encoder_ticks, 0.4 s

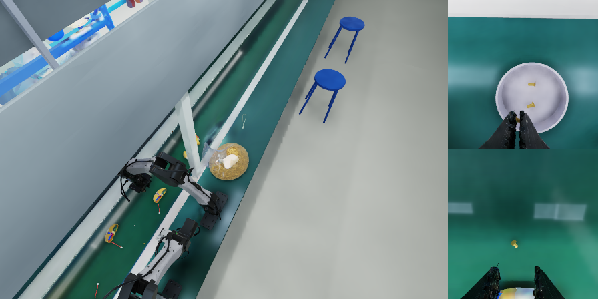R joints 10 121 90 -60 0 10, 387 -165 37, -2 -1 -100, -1 -100 1, 26. L joints -85 87 46 -48 -21 -85, 83 6 39, 36 3 -93, 0 -100 -3, 6. Camera -203 64 1147, 24 -49 -84, -90 -44 0
2156,3425,3074,1366,2048,2157,26,1083,3043,2566,1503,1804,1080,6

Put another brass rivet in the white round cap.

2156,3427,3075,1365,2048,2157,28,1081,3035,2575,1498,1789,1078,0
